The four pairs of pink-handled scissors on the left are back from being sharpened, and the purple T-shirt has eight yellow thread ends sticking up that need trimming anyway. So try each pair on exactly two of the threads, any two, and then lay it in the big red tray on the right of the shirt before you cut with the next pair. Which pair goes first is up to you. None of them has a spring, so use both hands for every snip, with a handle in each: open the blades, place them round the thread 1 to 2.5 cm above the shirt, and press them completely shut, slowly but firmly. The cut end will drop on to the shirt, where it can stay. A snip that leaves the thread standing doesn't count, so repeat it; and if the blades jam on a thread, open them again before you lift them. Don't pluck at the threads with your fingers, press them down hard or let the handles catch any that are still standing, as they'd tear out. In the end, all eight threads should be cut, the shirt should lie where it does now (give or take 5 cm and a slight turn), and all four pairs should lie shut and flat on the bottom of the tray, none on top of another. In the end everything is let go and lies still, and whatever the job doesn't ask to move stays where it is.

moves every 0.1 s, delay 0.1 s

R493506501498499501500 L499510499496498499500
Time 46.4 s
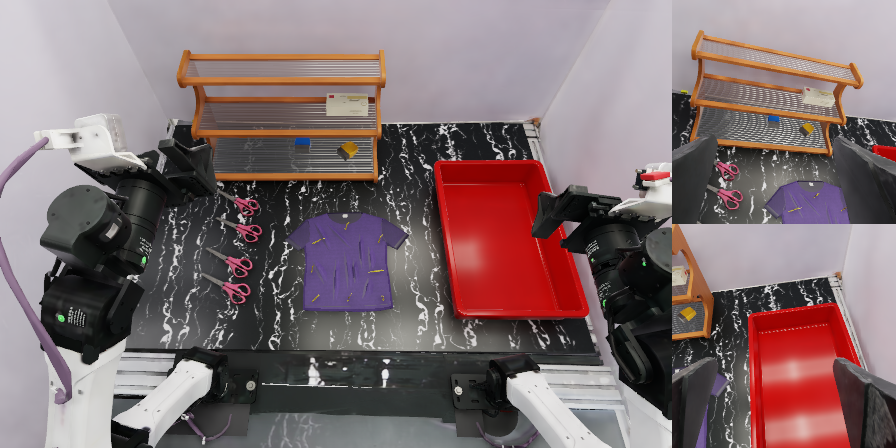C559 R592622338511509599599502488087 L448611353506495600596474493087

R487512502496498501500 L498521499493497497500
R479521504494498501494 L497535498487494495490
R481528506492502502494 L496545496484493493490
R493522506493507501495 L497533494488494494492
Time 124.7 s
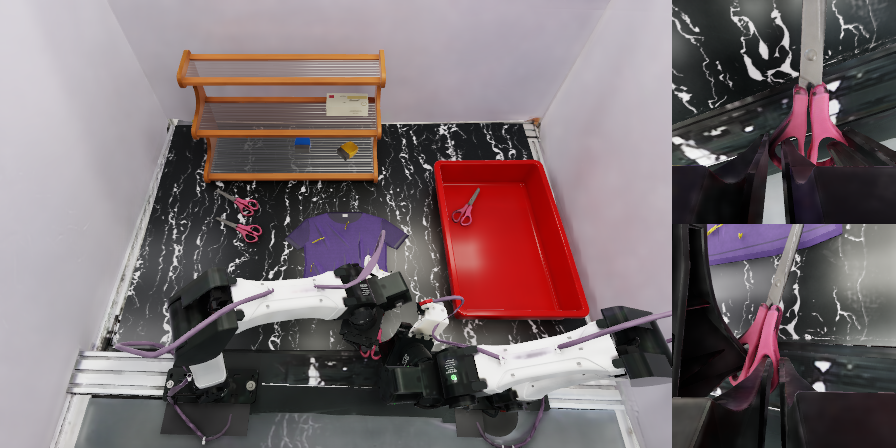C559 R529717310470562572590543500007 L518723309516599507593487466010

R507508499499499495495 L500499497498499500491
R507507499499499495495 L501499497498500500491
R507507499499499495495 L501499497
R507507499499499495495 L501499497
R506507499499499496495 L501499498
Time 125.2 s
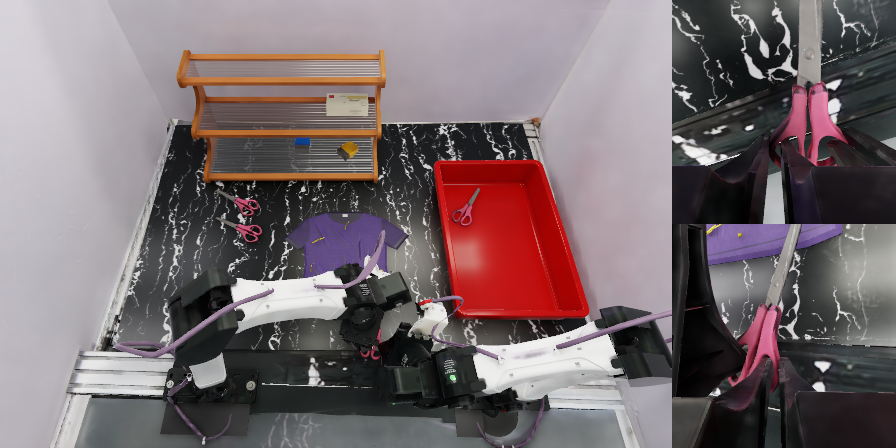C559 R529717310470562572590543500007 L518723309515599506593488466009

R506506498499499496495 L501498498
R505505499499499497495 L501498498
R505505499500499497495 L501498499
R505505499 L501498500
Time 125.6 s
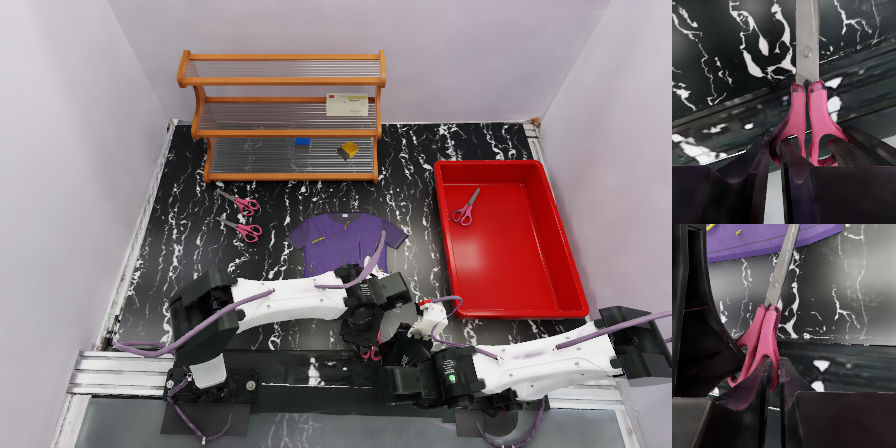C559 R529718310470563572591542500007 L518723308515599505593487466008

R505504500 L501498501
R505504500 L501498500
R505504500 L501498500
R505504500 L501498500
R505504500 L501498501
R504503500 L501498501
R504503500 L501498501
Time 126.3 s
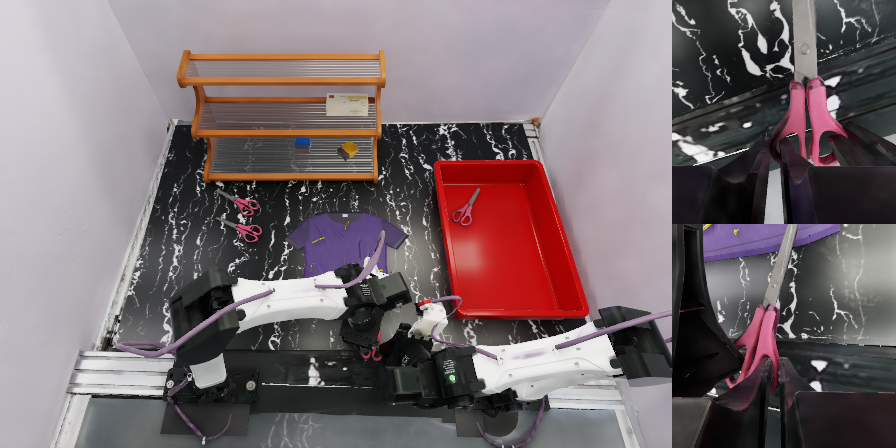C559 R530718310471563572591541501006 L518723308515599504593487467008

R503502500 L501498501
R503502500 L501498502
R503502500 L501498502
R503502500 L501498502
R503502500 L501498501
R503502500 L501498501
R503502500
R503502500
R502502500
R502502499
R501502499499500498514
R501502499499500498511
R501502500499500498510
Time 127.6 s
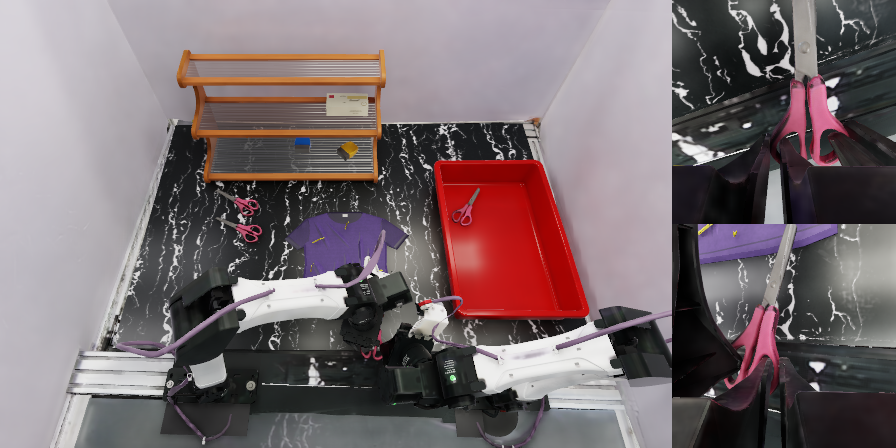C559 R531719310473563572592539501012 L519723308515599505594487467008

R490494499499500504500 L499502500
R485491499499501508500 L501502501
R485491499499501508500 L500502501
R485491499499501508500 L500502501
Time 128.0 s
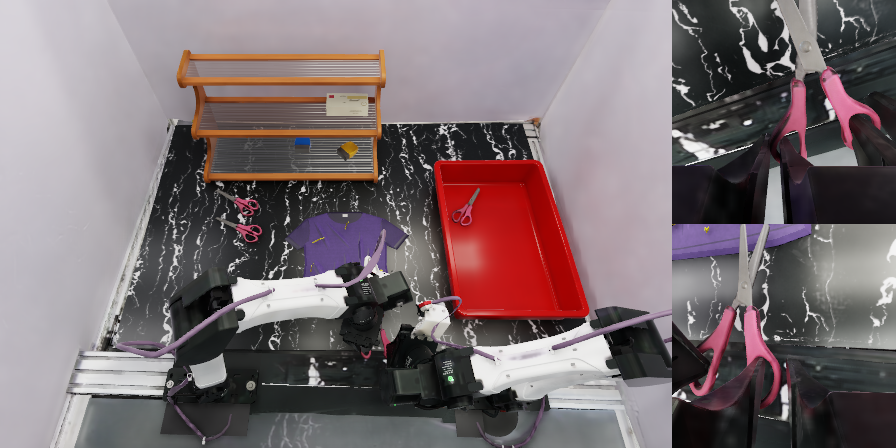C559 R534721310476565572594533502018 L518723308515599504593488467008

R486491499499501508500 L500502500
R487491499499501507500 L501502500
R488492499500501507500 L501502500
R488492500500501506500 L500502501
R491493501500501505500 L499502501
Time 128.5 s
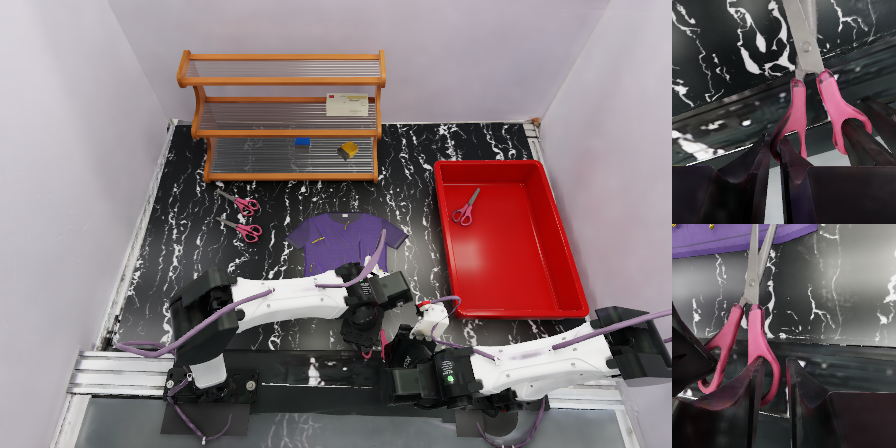C559 R533720309475565571594535501018 L519722308515599504593487467008

R494495501501501504500 L498502500
R499498501 L496502499
R503500502 L496503499
R504500502 L496502499
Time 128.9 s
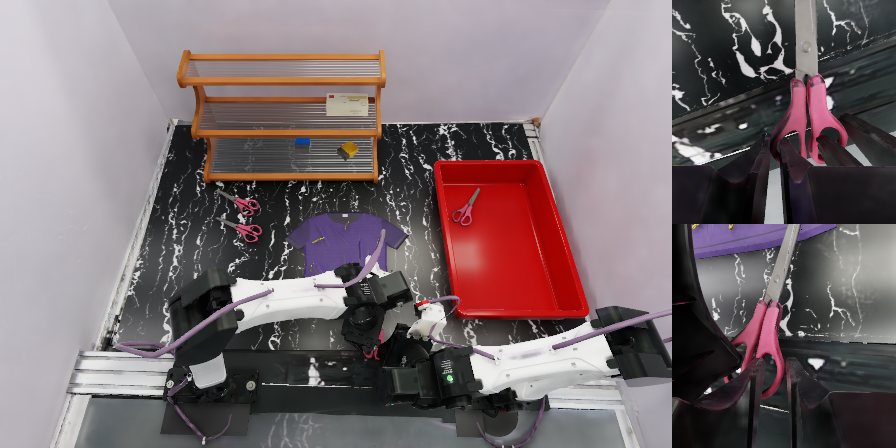C559 R530719309472564571592540500018 L519723308517598505593486467008

R504501502 L497501500
R504501502 L497501500
R504501502 L497501500
R504501502 L497501499
R504501502 L497501499
R504501502 L497501499
R504501502 L498501499
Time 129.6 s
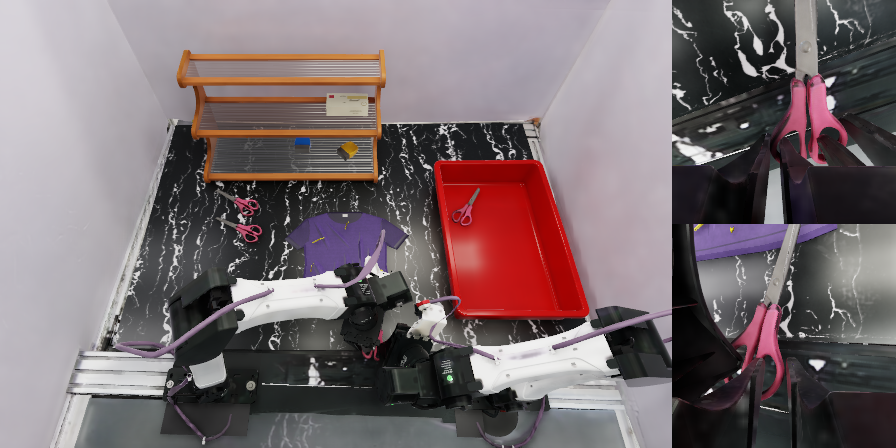C559 R530719309472564572592540500018 L519723308516599505593486467008

R504501501
R503502500
R503502500
R502502500
